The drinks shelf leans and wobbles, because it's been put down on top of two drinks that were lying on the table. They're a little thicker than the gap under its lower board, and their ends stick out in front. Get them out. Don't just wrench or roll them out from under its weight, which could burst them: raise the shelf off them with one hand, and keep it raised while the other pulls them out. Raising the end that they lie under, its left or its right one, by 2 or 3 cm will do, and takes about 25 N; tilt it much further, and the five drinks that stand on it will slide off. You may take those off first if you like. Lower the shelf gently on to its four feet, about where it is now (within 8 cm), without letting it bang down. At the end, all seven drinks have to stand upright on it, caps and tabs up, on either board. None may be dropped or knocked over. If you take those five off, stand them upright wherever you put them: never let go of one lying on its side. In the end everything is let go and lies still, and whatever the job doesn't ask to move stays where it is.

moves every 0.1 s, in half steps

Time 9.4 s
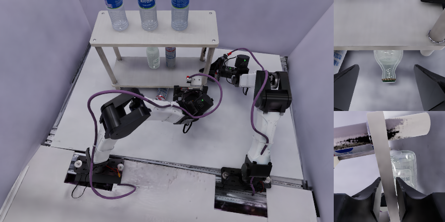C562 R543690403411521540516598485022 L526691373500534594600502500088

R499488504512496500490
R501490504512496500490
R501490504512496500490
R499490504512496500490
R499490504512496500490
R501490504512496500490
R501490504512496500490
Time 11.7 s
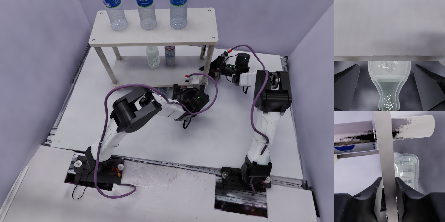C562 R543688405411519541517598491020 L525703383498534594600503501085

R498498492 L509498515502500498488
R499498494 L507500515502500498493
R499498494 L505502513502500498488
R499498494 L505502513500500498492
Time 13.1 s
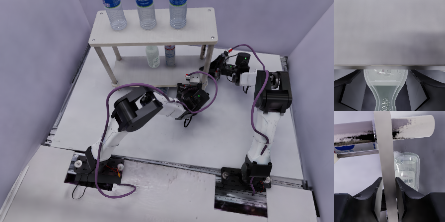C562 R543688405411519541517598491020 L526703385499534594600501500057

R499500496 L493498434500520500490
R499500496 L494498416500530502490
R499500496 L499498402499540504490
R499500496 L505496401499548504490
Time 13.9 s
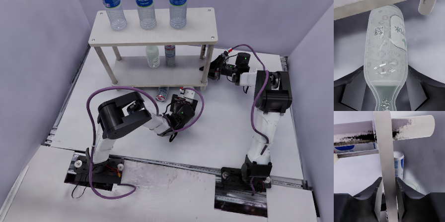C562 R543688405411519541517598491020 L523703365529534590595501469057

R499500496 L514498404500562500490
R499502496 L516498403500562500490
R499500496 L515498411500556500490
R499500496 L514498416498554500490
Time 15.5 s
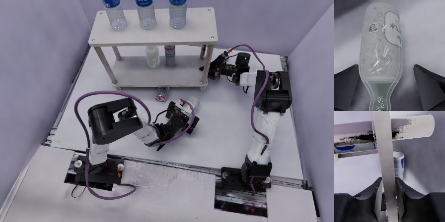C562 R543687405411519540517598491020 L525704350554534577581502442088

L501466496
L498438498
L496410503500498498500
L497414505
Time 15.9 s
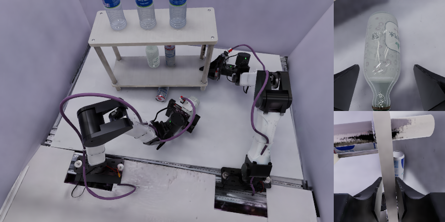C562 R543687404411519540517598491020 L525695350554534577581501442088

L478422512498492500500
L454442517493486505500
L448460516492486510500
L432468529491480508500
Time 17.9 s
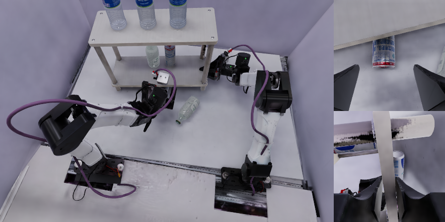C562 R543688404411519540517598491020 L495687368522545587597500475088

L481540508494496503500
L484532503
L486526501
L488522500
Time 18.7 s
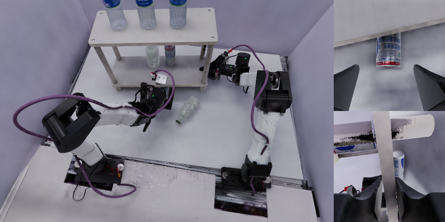C562 R543688404411519540517598491020 L493692369519547586597501478088

L500506498
hold
hold
hold
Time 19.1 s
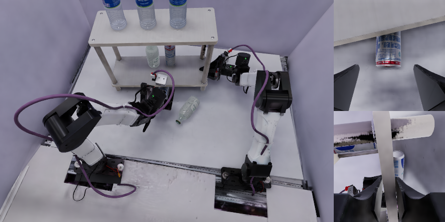C562 R543688404411519540517598491020 L493692369520547586597501477088

hold
L501508504
L503516507498500500500
L508536521492502502492
L512552532489502504492
L519554547490502502490
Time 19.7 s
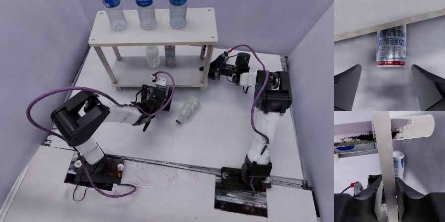C562 R543688404411519540517598491020 L491701371517553583597503478080

L532540559495502497495
L538512558503502493500
L529508545
L515508524500504502492
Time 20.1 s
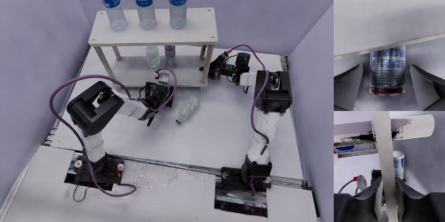C562 R543688404411519540517598491020 L495704378518551584598500478076

L509508513498504502492
L505508507496504503488
L507510505496504503493
L507510503494504503488
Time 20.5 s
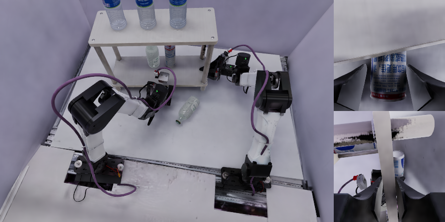C562 R543688404411519540517598491020 L495704380518551584598500479063

L509510502494504503492
L508510500494504503463
L508510500494504503467
L506510499494502503476
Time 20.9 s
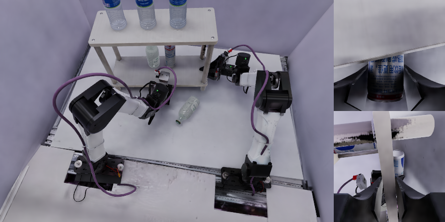C562 R543688404411519540517598491020 L496704380519551584597500478049

L502510498495502505476
L499510494495502505476
L495510487
L492510479
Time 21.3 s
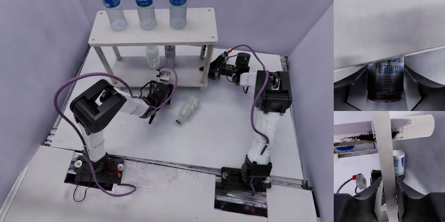C562 R543688404411519540517598491020 L496704381520551584597500477049

L488508468496496503490
L483508456496490503490
L475508444496482503490
L468508431497474505490
L464508430497466505490
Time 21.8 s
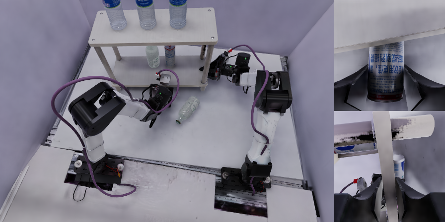C562 R543688404411519540517598491020 L497704375515551584598499483049

L456508433497456505490
L451508438497450505490
L446508441497448505490
L446506443499446504490
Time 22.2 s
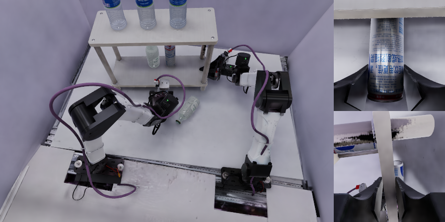C562 R543688404411519540517598491020 L495704369502552586600499499049

L446506443499448504490
L446508443499448506490
L447508447499452506490
L452508460500462508490
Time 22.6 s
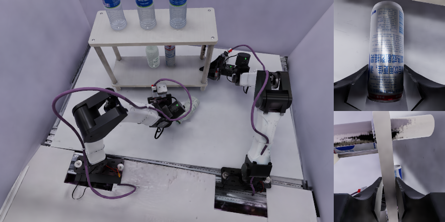C562 R543688404411519540517598491020 L492704362482553583597498522049

L452508464500466508490
L457508466500472508490
L459508465502474510490
L464508470500480510490
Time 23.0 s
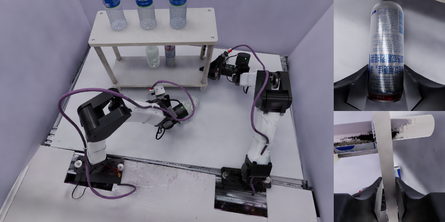C562 R543688404411519540517598491020 L490704359472553580594497535049

L466508470500482510490
L466508470498482511490
L470508471498484511490
L470508473498488509490
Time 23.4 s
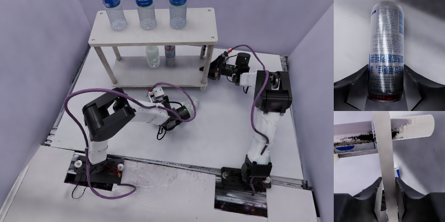C562 R543688404411519540517598491020 L489704357465552578591497542049

L473508475498490509490
L475508476497492507490
L480508479498496509490
L482508483497498507490
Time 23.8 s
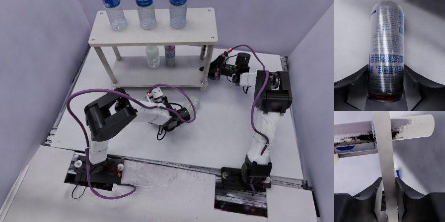C562 R543688404411519540517598491020 L487704356462552577589497546049

L483508485497500507490
L485508487497500507490
L485508487497500507490
L486508489497500507490
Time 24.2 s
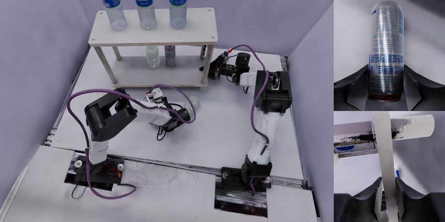C562 R543688404411519540517598491020 L487704355462552576589498546049

L486508491497500507490
L488508492
L491508494
L491508496
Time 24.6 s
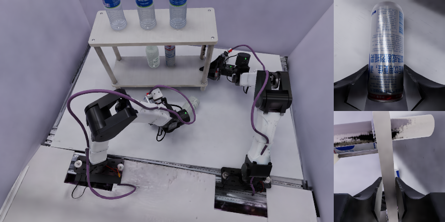C562 R543688404411519540517598491020 L486704354461552576589499546049

L491506498
L493506497
L496506499
L498506498
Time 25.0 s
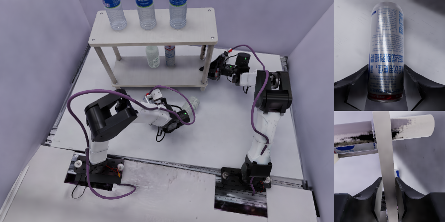C562 R543688404411519540517598491020 L486704354461551577589500546049

L498506498
L498508498
L500506498
L499506496
L500506498
L500506498
L500506498
L500506498
L500506498
R500500498 L500506498498500500509
R500502500 L500506498
R502508500 L500506498498500500514
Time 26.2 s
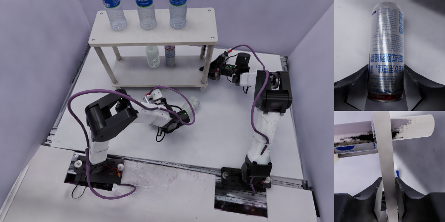C562 R543688404411519540517598491020 L485704354460550577589500546050

R504514499 L500504498496500501511
R504522499 L502504498498500498524
R506528501 L510504500497500494516
R506534501 L513492502497500493522
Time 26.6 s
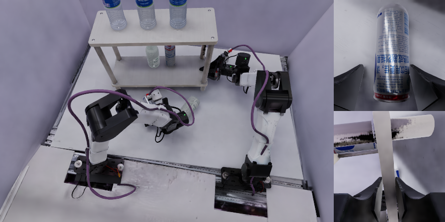C562 R543688404411519540517598491020 L483704354458548577589504546075

R508540500 L517480503498500490512
R508546500 L521458502496502491511
R508550500 L525434505496502489500
R510554500 L525410505492504491500
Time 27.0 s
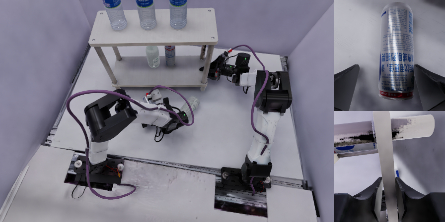C562 R543688404410519540517598491020 L482703352457552574589509545087

R510558500 L527390511491508496500
R510562500 L529382521492514500500
R508562500 L525388526491518506500
R508560500 L519408527484522513500
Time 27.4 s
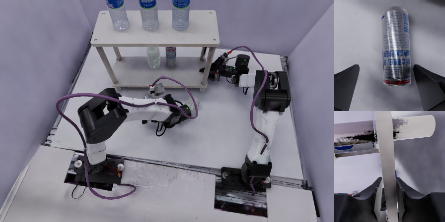C562 R543691404410519540517598492020 L484695350458559569590520539088

R506556499 L517424525481526518500
R506550499 L517432525477528519500
R506544499 L517438527477530519500
R504542499 L520442529475532519500
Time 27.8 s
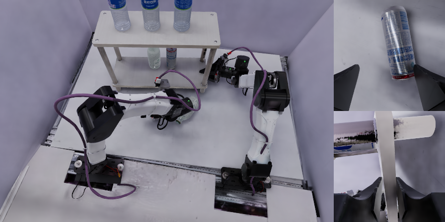C562 R543692404410518540517598493021 L483691350458565563590537522088

R504542499 L520448529476534521500
R504540499 L520452529476536521500
R504530499 L518452529475538519500
R502520502 L516452530475540517500
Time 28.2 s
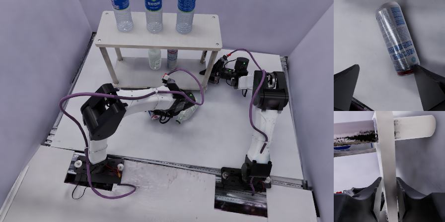C562 R544695404410518539516598493021 L484689350458571556586551500088

R500520502 L516452530475540517500
R500518502 L516452531474542515500
R500518502496504499490 L519454533476542513500
R500518502496504499490 L519454535476544511500
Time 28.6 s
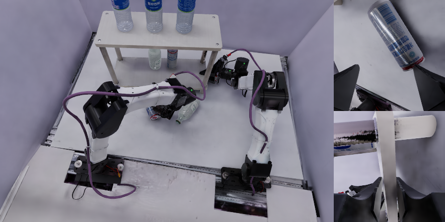C562 R544695404409517539515599493021 L483688350460578549577557473088

R500518502495504497490 L519454537478544510500
R500518502495504497490 L520456539479546508500
R500518502495504497490 L520456539479546506500
R500518502495504497490 L520458539481548506500
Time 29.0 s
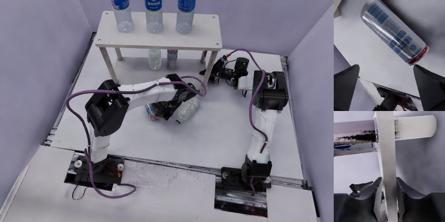C562 R544695404409517539515599493021 L483687351461582542566556450088

R500518502495504497490 L521458543480548504500
R500516502495504497490 L523460542480550502500
R500516502495504497490 L523462542482550501500
R500516502495504497490 L523464544482550499500
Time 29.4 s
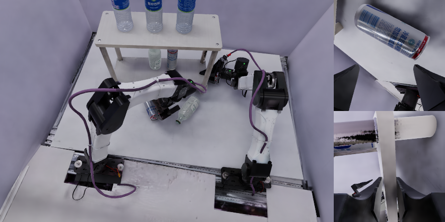C562 R544695404409517539515599493021 L483687352464587533547547426088

R500516502495504497490 L523464542484552499500
R500516502495504497490 L523466544483552497500
R502516502495504497490 L521466545485552495500
R500516502495504497490 L523468544484554493500
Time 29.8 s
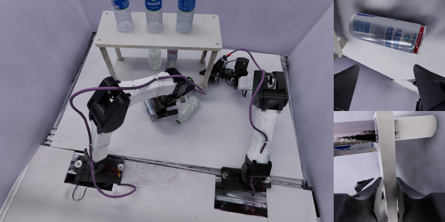C562 R544695404409517539515599493021 L483688353468591525527534410088

R502516502495504497490 L523468544486554492500
R502516502495504497490 L525470544488556490500
R500514502495504497490 L527470544488556490500
R500514502495504497490 L526470542489556488500
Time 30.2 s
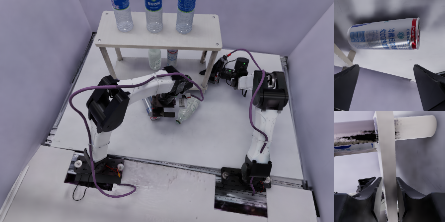C562 R544695404409517539515599493021 L483689354472594518503519402088

R502514502495504497490 L524470542489556486500
R502514502496504499490 L524472542491556485500
R502514502496504499490 L523472542491558483500
R500514500496504499490 L522472541492558481500
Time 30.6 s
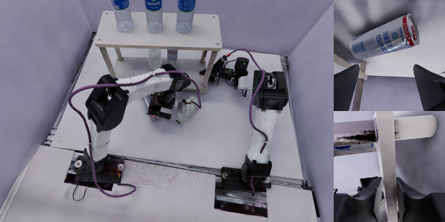C562 R544695404409517538515599493021 L484690355476596511482507402088

R500514500 L522472539492560481500
R500512500 L521472537494560479500
R502512500 L523468536495560476500
R502512500 L525464536499560474500
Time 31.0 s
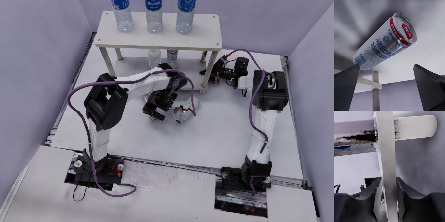C562 R544695404409517538515599493021 L483693355480598501455492411088

R500512500 L526462538500560469500
R500512500 L528460537502558469500
R502512500 L528462539502558469500
R502512500 L528462539504552471500
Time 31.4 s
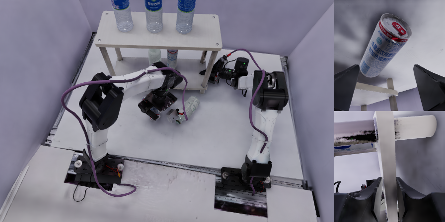C562 R544695404409517538515599493021 L483694355486599495436487424088

R502512500 L528462537506546470500
R500512500 L527460535511536473500
R500512500 L527456535515528475500
R500512500 L525454536518518476500
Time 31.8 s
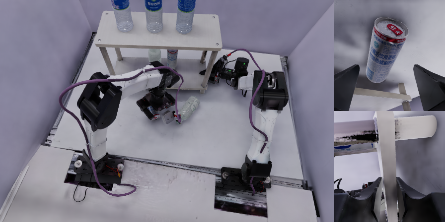C562 R544695404409516539515599494021 L484695355491599490423487438088

R502512500 L523452536521512480500
R502510500 L521452537521506480500
R502510500 L521452537521504482500
R500510500 L519452535521502482500
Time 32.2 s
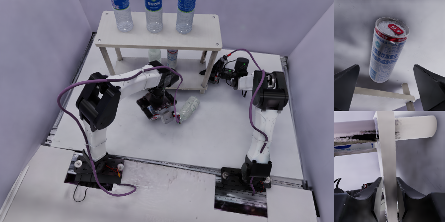C562 R544695404409516539515599494020 L485694356493599492420490441088

R500510500 L517456533519502484500
R500510500 L515466526514502489500
R502510500 L510482518509500494500
R502510500 L509494513
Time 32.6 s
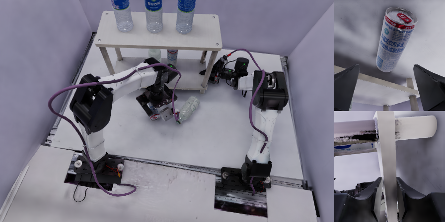C562 R544695404409516539515599494020 L486689359499600498419498441088

R500510500 L506496509
R500510500 L503498507
R500510500
R502510500
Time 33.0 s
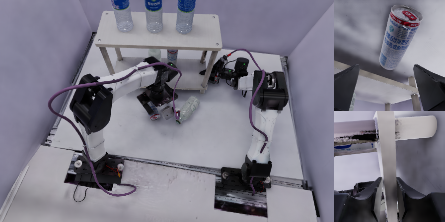C562 R544695404409516539515599494020 L487688360501600499419500441088

R502510500 L498504498
R500510500 L498506498
R500510500 L498506498
R500510500 L498506498
R502510500 L498504498
R502510500 L500504498
R500510500 L500504498
R500510500 L500504498
